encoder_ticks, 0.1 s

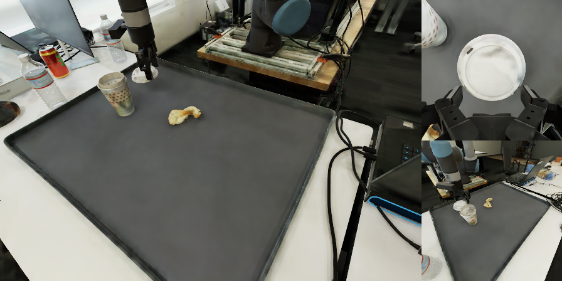R joints -222 -76 123 -136 -90 15, 440 -211 86, 0 0 -100, -84 -55 0, 80. Camera 874 370 454, -53 -43 -73, -57 82 -7
-474,1179,3447,495,1024,2221,80

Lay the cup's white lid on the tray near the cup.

-489,1223,3516,386,1023,2206,72
